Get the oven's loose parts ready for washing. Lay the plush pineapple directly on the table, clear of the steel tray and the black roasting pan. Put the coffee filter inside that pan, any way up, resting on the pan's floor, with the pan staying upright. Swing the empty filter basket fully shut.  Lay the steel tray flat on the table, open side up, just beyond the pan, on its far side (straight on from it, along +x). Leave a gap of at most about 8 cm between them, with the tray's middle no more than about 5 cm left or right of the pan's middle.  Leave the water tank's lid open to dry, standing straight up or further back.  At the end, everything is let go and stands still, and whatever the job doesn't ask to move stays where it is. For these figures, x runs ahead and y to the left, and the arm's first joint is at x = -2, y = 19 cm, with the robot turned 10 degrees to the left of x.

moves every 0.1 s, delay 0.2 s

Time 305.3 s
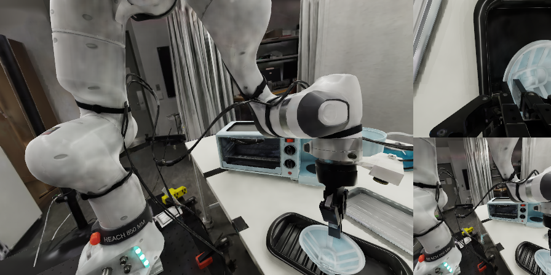C518 R558594323490596475426476437020e479450337

R499499501500500500506
hold
hold
hold
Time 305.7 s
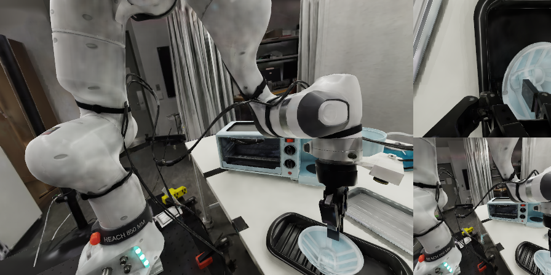C518 R558593323490596475426476437035e478450337

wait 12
R500477500
R500453500
R506434503503502500500
R512423507505503500500
R528430516512507499500
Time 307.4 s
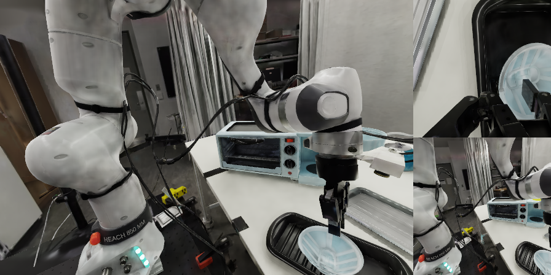C518 R559586322491596474425476438035e474447337

R542442523516511498500
R547460524518511498500
R548473523517511499500
R547481521517510500500
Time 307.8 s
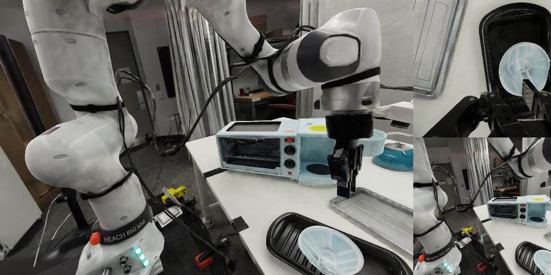C518 R567564327495599485418487444035e466444337

R548485522517509500500
R550486522517509500500
R551486522517509499500
R552486524517509499500
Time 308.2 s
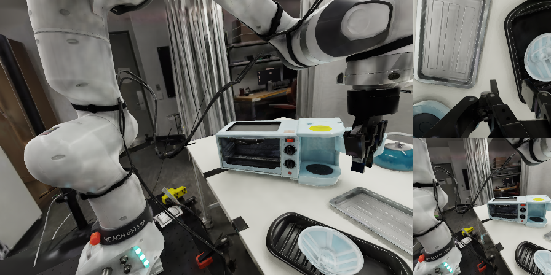C518 R579556332498600499412498453035e469445336

R552486525517509499500
R551486526517509499500
R551489529517510499500
R550492532517511499500
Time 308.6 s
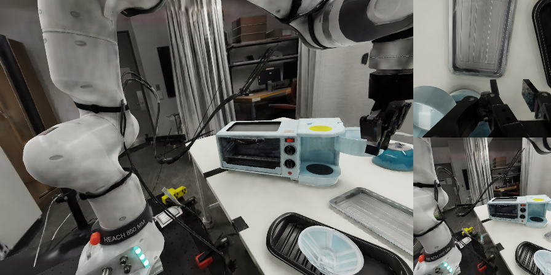C518 R589551337502599511408506461035e474448336

R550494534517511499500
R548497537517510499500
R547500538516510498500
R545502538516510498500
